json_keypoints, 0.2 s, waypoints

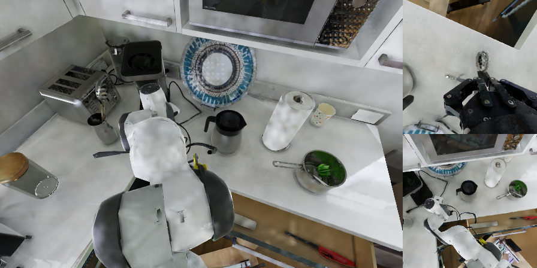R 622 15 55, 2 -2 -100, 21 98 -2, 13. Camera 95 -42 815, 57 -13 -81, -21 -98 0
{"arm": {"points": [620.2, 17.0, 174.7, 618.6, -1.7, 55.0, 625.5, 30.9, 54.5]}}

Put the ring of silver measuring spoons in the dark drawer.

{"arm": {"points": [623.6, 18.5, 195.7, 620.9, 8.6, 75.7, 625.1, 28.2, 75.7]}}
